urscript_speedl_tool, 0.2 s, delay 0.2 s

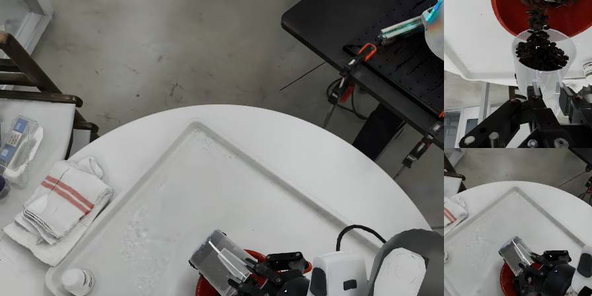R 28 650 101, -53 71 45, -65 -1 -76, 25. Camera 831, 0 90 43, 100 0 0

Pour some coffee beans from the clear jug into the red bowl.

speedl(in_tool([-0.002, -0.001, -0.003, 0.01, -0.01, 0.00]), a=5)
rq_move(255)
